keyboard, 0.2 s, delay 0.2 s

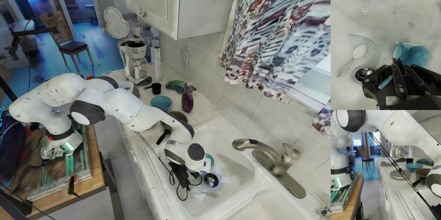R 142 877 431, 5 97 25, -52 -19 83, 4. Camera 739, 0 68 73, 100 0 0

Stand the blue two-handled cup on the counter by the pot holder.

> a4 r44 s1 q1 x4
